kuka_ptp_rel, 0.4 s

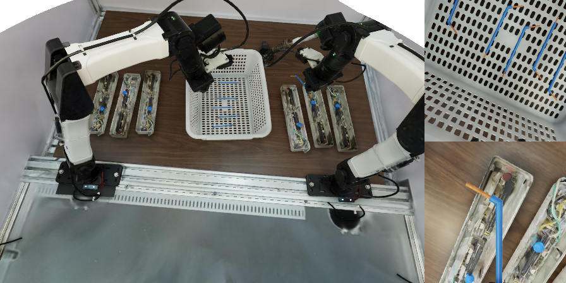R joints 20 89 73 -66 -3 -10, 285 -292 131, 12 9 -99, 50 -87 -2, 3. L joints -54 113 106 -68 -1 7, 257 48 153, 16 -20 -97, -87 -49 -5, 25. Camera -201 4 776, 40 1 -92, 5 -100 1

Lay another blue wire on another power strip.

R: PTP_REL {A1 -7.82, A2 -4.13, A3 -6.07, A4 2.11, A5 0.09, A6 0.23}
R: GRIP(0.0)
L: PTP_REL {A1 -1.51, A2 6.17, A3 3.82, A4 1.01, A5 1.75, A6 6.29}
L: GRIP(23.6)
